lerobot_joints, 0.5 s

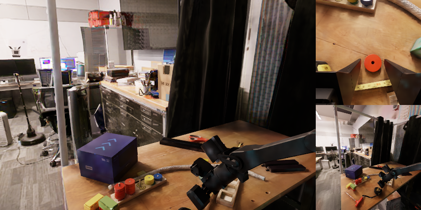R joints -7 89 52 -18 -6 -10, 384 -26 22, 58 4 -81, 8 -100 1, 46. Camera 51 462 506, 71 -65 -27, -68 -73 -2
{"j1.pos": -6.8, "j2.pos": 88.7, "j3.pos": 52.0, "j4.pos": -17.9, "j5.pos": -6.4, "j6.pos": -9.5, "grip.pos": 54}

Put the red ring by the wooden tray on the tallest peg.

{"j1.pos": -7.2, "j2.pos": 88.1, "j3.pos": 49.1, "j4.pos": -13.6, "j5.pos": -7.2, "j6.pos": -9.4, "grip.pos": 32}
